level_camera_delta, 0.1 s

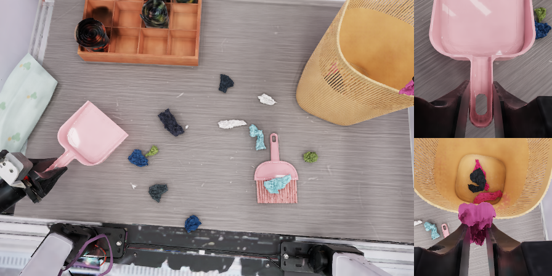R 336 375 165, 15 64 75, 98 0 -20, 17. L -359 639 52, 57 46 68, 76 0 -65, 25. Camera 751, 0 98 18, 100 0 0

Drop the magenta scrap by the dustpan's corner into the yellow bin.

R511498544506497500494 L500500500500500500475
